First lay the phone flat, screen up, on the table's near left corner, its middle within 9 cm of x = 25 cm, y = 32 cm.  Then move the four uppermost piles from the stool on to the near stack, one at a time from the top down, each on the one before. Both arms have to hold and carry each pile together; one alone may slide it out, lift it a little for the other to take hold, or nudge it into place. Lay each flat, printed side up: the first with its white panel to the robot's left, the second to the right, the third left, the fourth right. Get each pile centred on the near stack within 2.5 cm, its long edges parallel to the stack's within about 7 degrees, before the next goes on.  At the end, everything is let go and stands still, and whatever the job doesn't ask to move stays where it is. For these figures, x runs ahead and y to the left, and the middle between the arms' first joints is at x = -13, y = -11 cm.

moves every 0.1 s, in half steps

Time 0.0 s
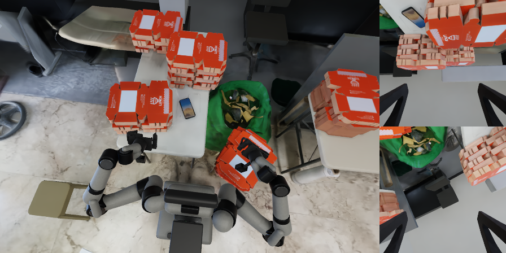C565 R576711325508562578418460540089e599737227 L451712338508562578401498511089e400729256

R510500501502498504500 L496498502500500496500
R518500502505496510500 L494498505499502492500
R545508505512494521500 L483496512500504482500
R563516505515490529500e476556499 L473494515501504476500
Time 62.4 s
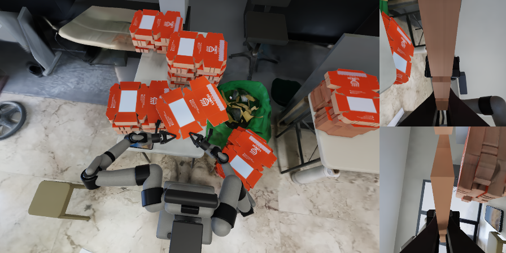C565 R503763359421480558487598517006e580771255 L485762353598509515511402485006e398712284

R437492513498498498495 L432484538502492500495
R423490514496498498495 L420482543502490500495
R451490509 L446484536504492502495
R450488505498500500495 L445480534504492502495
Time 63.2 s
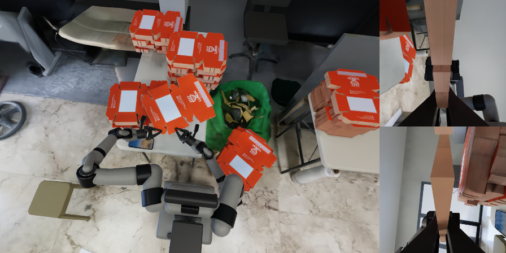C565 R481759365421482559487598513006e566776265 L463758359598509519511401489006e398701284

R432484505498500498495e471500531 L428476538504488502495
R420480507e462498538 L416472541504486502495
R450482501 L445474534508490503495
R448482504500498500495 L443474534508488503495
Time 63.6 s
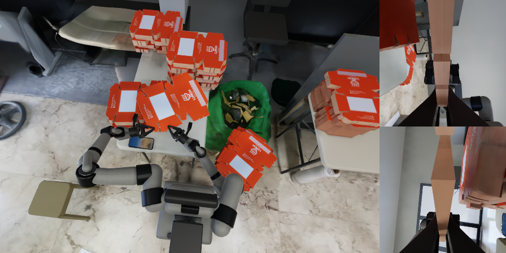C565 R471757367422483561488599512006e561776271 L452755362597508524511401492006e399699284

R432480505 L428472538506486501495e502498496
R418476507498500500495 L414468540506484501495e500502496
R448480504e477490531 L443472534508488501495
R448478504500500500495e480488534 L443472532508486501495
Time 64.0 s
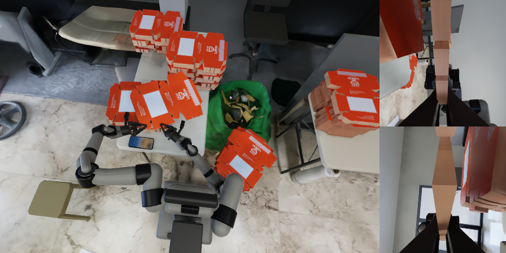C565 R458755370423485562488599510006e552775277 L440753366595508530511401493006e399699284

R434480505500498498495 L429472534508482499495
R418478505498498498495 L415472533506480499495
R444482500 L441478527506486499495
R443486496500500496495 L438482525506486499495
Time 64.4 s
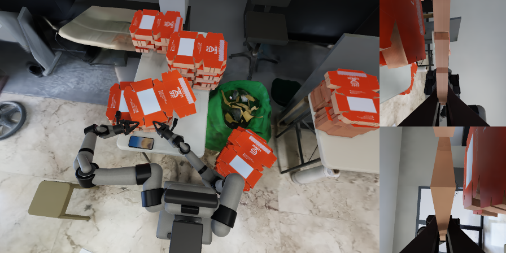C565 R448752372424486563488599508006e546773283 L430750369593507537510401494006e399699284

R429492496498500496495 L424486524506480497495
R419490495496500496495e453480531 L416488523504478498495
R443488494e473482527 L440484521504484498495
R453488493500498496495 L450486518506486497495
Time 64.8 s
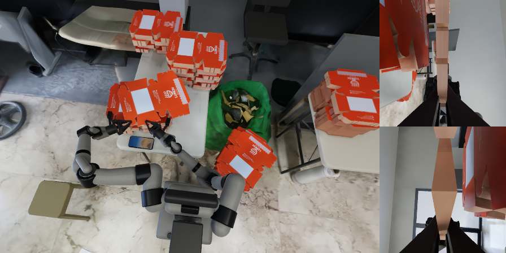C565 R437752373425489565491599506006e539770287 L419750371589506546508400496006e398702284

R455492491 L449488516506486497495
R455494489500500496495 L449490514504486500495
R461492490 L457488515506486499495
R467492490500498498495 L461486514506488499495
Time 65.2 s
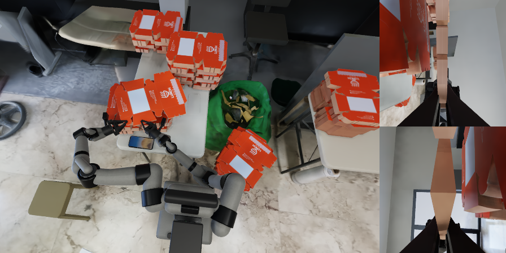C565 R430752374425491566492600505006e534768290 L411751372586504552506400498006e398704285

R470492487e492486515 L465488512504490500495
R479492488e500488516 L473488511506492501495
R481490490502498498495 L475486511506492501495
R479490488 L473486513506492501495
